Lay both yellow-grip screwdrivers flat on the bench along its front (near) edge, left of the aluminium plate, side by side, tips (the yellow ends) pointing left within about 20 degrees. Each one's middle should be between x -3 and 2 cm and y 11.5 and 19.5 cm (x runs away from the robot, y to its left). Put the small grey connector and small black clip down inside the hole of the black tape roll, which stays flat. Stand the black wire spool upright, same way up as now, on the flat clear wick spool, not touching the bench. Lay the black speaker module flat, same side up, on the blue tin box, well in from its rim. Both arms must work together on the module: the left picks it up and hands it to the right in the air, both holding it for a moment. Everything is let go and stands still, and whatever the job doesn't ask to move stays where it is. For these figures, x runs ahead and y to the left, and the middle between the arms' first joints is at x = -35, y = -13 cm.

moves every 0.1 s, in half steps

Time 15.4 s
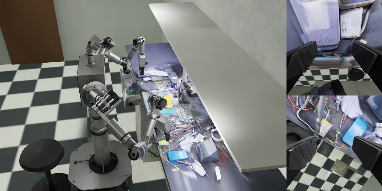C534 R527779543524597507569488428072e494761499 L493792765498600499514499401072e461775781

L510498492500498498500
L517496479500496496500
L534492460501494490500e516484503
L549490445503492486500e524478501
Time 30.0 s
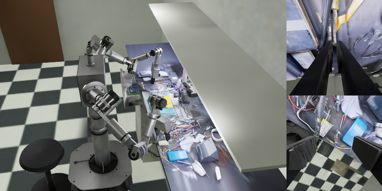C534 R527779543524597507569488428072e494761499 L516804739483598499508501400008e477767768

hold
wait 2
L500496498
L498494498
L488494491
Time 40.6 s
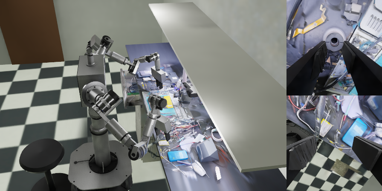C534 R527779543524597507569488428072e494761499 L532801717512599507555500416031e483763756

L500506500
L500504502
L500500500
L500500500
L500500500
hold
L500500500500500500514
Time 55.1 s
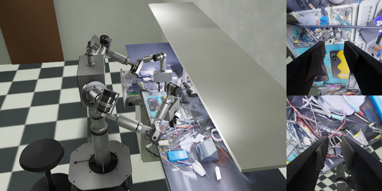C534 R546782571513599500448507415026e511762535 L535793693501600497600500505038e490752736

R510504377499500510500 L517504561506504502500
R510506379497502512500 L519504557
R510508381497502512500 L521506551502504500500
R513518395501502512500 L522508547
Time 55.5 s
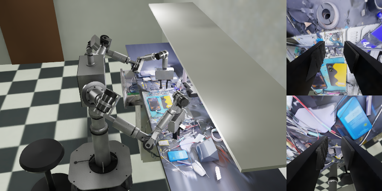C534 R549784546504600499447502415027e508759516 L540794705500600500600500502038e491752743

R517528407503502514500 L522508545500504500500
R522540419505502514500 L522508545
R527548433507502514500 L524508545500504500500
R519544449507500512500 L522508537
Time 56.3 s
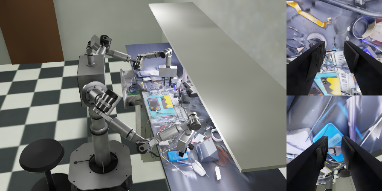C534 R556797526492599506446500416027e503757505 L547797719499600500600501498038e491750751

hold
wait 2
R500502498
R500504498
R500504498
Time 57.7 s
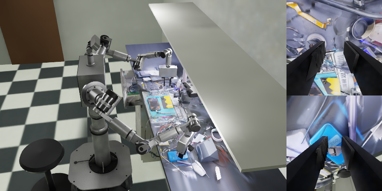C534 R555800525491599505446500416027e502758505 L547797719500600500600500498038e491750751

R500506500
R500506500
R500504500
R500504500
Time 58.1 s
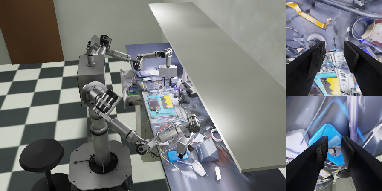C534 R555801525491599505446500416027e502758505 L547797719500600500600500498038e491750751

R500504500
R500504500
R500500500
R500500500
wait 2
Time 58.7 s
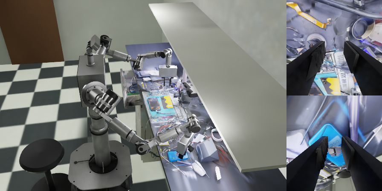C534 R555801525492599506446500416026e502758505 L547797719500600500600500498038e491750751

R500500500500500500514 L500500500500502500477
R500500500500500500510 L500500498500502500477
R500498500 L500500498500498500493
L500502500500496500500
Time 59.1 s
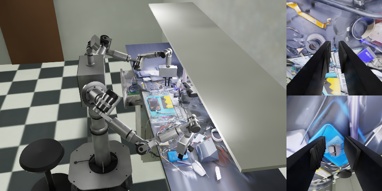C534 R555801525492599506446500416037e501758505 L547797719500600500600500497015e491750751

R498490500 L500508500500486500500
R496482498498500498500 L500512498500476500500
R484472497496500494500 L500516496500472500500
R474466495496500490500 L500516496500468500500
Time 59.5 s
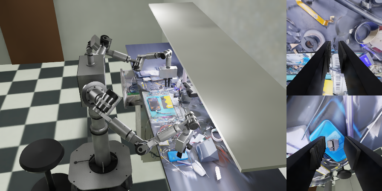C534 R553797525494600503446500416037e500758503 L547799719500600500599500516015e490751750

R468468494493500488500 L500516498500476500500
R462468494491500486500 L500518498500486500500
R472478493494500490500 L498514500500492500500
R484486495496500494500 L498508500
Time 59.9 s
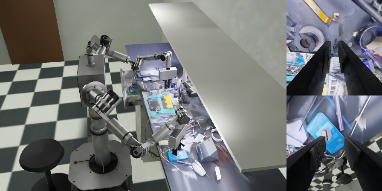C534 R546791524502600499446500416037e496759499 L547802719500600500597500525015e490753750

R492492498
hold
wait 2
L500502500
L500504500
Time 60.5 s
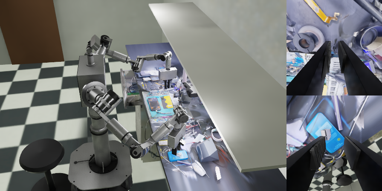C534 R546790524503600498446500416037e496759499 L547803719500600500597500526015e489753750

L500504500
L500506498
L500506498
L500504500
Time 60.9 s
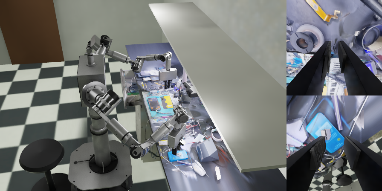C534 R546790524503600498446500416037e496759499 L547804718500600500597500526015e489754750

L500504500
L500504500
L500504500
L500506500
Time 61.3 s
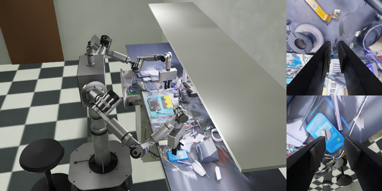C534 R546790524503600498446500416037e496759499 L547804718500600500597500526015e489754750

L500504500
L500504500
L500504500
L500504500
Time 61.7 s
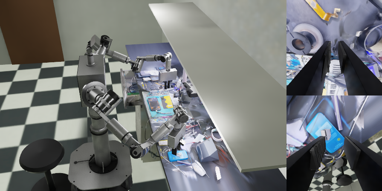C534 R546790524503600498446500416037e496759499 L547805718500600500597500526015e489754750

L500500500
L500500500
L500500500
L498498500
hold
L500500500500500500491
L500500500500500500491
hold
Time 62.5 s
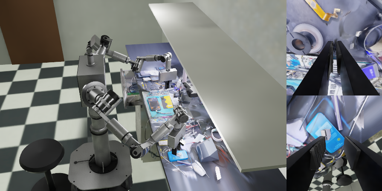C534 R546790524503600498446500416037e496759499 L547805718500600500597500526006e489754750

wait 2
L500496500
L500492500
L500478500
L500466500
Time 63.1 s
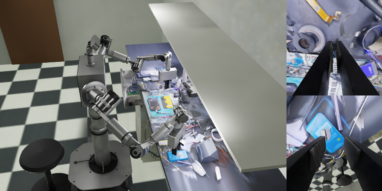C534 R546790524503600498446500416037e496759499 L547802718500600500597500526006e489753749

L502472498
L502480498
L500488500
L500496500
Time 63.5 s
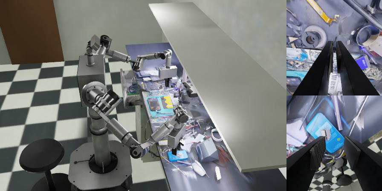C534 R546790524503600498446500416037e496759499 L547798718500600500597500526006e490751749

hold
hold
L504500502502514498500
L508500504504526496500
L512500509508550494500
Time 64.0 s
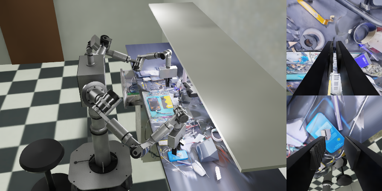C534 R546790524503600498446500416037e496759499 L548798719502600502600497509006e490751750

L517500513511572489500
L519498513513576487500
L519500515513578489500
L521500515513580489500
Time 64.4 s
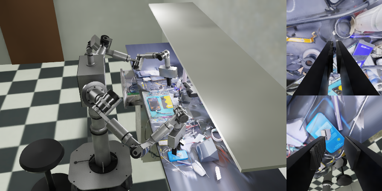C534 R546790524503600498446500416037e496759499 L553798721514599507586491450006e490751755

L521500515513580487500
L519500515513578487500
L519502517513578489500
L519502515513580489500
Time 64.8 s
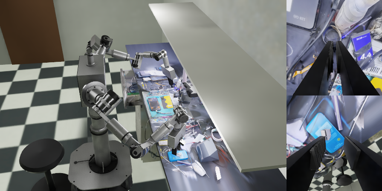C534 R546790524503600498446500416037e496759499 L557797724527596503538492408006e487751764

L519500515513580489500
L519500515511570489500
L521502513510560492500e487504527
L522504507506536496500e496502506
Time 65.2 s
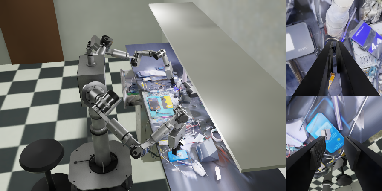C534 R546790524503600498446500416037e496759499 L562798727534594496488500401006e485751772

L524506501502514498500
L516506499502506500500
L508504498
hold
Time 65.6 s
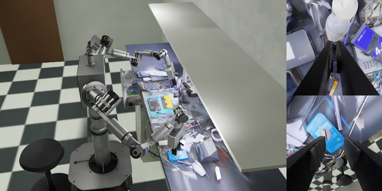C534 R546790524503600498446500416037e496759499 L565799727534594495484501401006e486750771

hold
hold
hold
L498500500500502500511
L500498500500500500511
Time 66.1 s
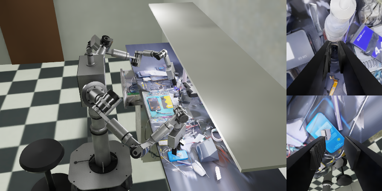C534 R546790524503600498446500416037e496759499 L565799726534594495483501401015e486750770

L498498500
L496496498498496502500
L484498493497476514500
L473498485497460524500
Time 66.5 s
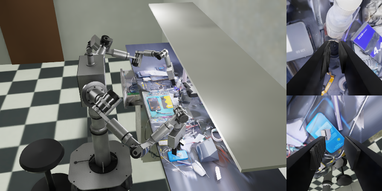C534 R546790524503600498446500416037e496759499 L563799726529596497492499400017e487749768

L465498478498450532500
L459500474496440538500
L469508476495452528500
L477514481497468520500
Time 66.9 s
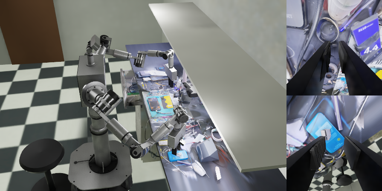C534 R546790524503600498446500416037e496759499 L555800722504600501535500406017e493744755

L488516491499484512500
L498512496
L498506500
hold
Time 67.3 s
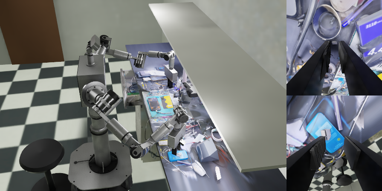C534 R546790524503600498446500416037e496759499 L553802721500600501539501408017e493744752

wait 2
L500502500
L500504500500502500500
L500504500
L500506500500504500500
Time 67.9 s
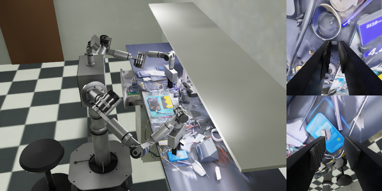C534 R546790524503600498446500416037e496759499 L554803721500600500538500407017e493744753

L500506500
L500504500500502500500
L500504500
L500504500
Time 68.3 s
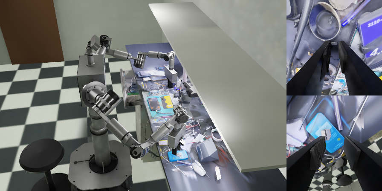C534 R546790524503600498446500416037e496759499 L554804720500600500537500407017e493744753

L500506500
L500506500
hold
L500504500
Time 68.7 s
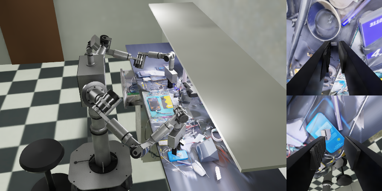C534 R546790524503600498446500416037e496759499 L554805720500600500536500407017e493745753

L500504500
L500504500
L500506500
L500500500
L500500500
L500500500
L498498500
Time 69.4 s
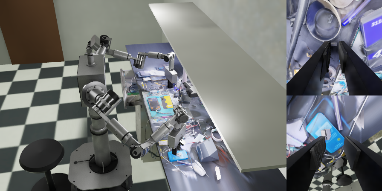C534 R546790524503600498446500416037e496759499 L553805720500600500536500407017e492745753

L498498500
hold
hold
hold
L500500502500500500490
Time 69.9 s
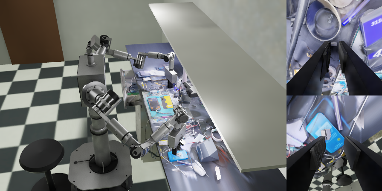C534 R546790524503600498446500416037e496759499 L553805720500600500536500407017e492745753

L500500500500500500490
hold
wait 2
L500496500
L500492500
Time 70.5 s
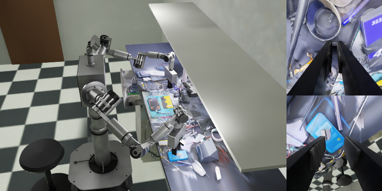C534 R546790524503600498446500416037e496759499 L553805720500600501536500407010e493745753

L500478500500500500505
L500466500
L502472500
L502478500
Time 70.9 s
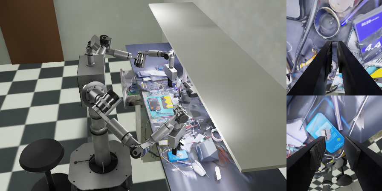C534 R546790524503600498446500416037e496759499 L553800721500600501536501407010e493743753

L500488500
hold
hold
hold
L502500506500510500500
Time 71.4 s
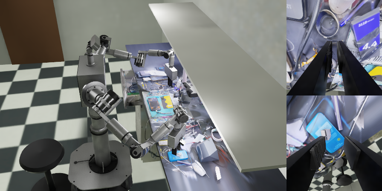C534 R546790524503600498446500416037e496759499 L553798721500600500534500406010e494742753

L507502514500520500500
L513504521500526500500
L517504525500530500500
L519504519500518500500
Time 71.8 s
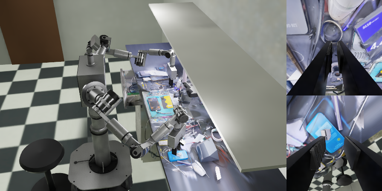C534 R546790524503600498446500416037e496759499 L556799725500600500516500401010e494740754

L519504513
L510504507
L504502504
hold
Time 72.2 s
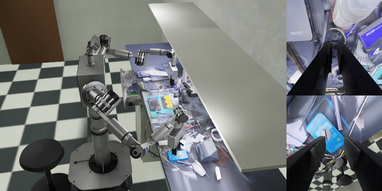C534 R546790524503600498446500416037e496759499 L558800727500600500515500401010e494739753

hold
hold
hold
L500500500500502500514
L500500500500502500507
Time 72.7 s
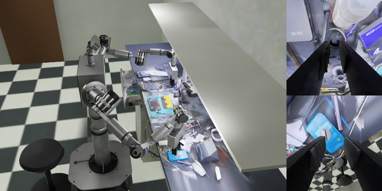C534 R546790524503600498446500416037e496759499 L558800727500600500515500401019e494739753

hold
hold
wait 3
L500498500
L498496498
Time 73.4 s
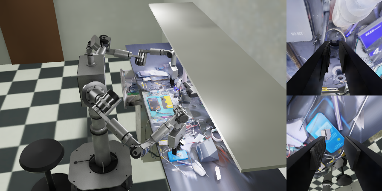C534 R546790524503600498446500416037e496759499 L558799727500600500514500401018e494739754

L490488495502500496500
L482480493501500490500
L472478491501500480500
L462480492505500472500
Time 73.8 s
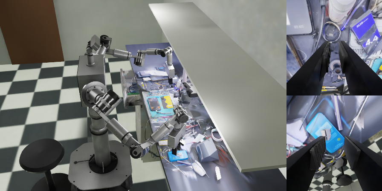C534 R546790524503600498446500416037e496759499 L555795724509600501514500401018e492743760

L466488496505500476500
L478494497501500484500
L488500499500500492500
hold
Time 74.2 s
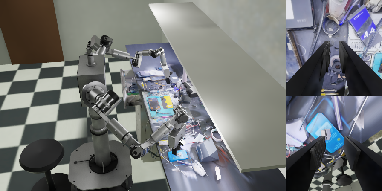C534 R546790524503600498446500416037e496759499 L549793723522597503514500401018e487750766

hold
hold
hold
hold
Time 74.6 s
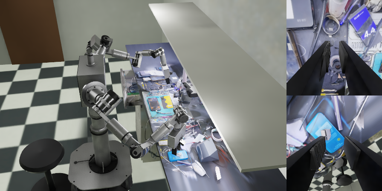C534 R546790524503600498446500416037e496759499 L549793723522597503514500401018e487750766

hold
hold
hold
hold
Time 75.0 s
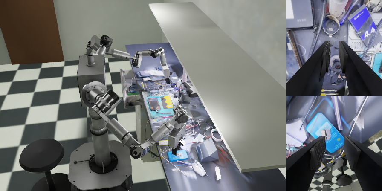C534 R546790524503600498446500416037e496759499 L549793723522597503514500401018e487750766

hold
hold
hold
hold
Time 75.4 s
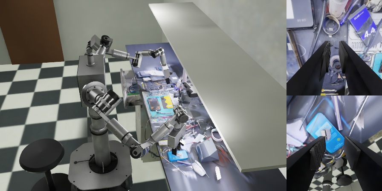C534 R546790524503600498446500416037e496759499 L549793723522597503514500401018e487750766

done
